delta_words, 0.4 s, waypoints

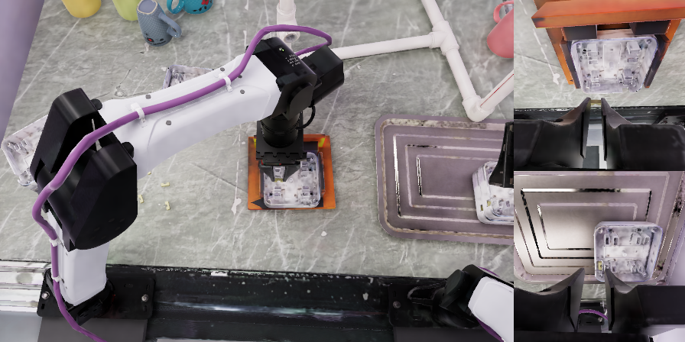R 405 600 201, 4 93 37, 100 -1 -7, 30. L 25 620 219, 3 100 -1, 100 -3 -4, 16. Camera 706, -2 94 34, 100 2 0

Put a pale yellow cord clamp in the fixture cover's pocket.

R right 0 L right 54 down 25 near 20 tipnear 2 ccw 2 tipleft 2 close 8
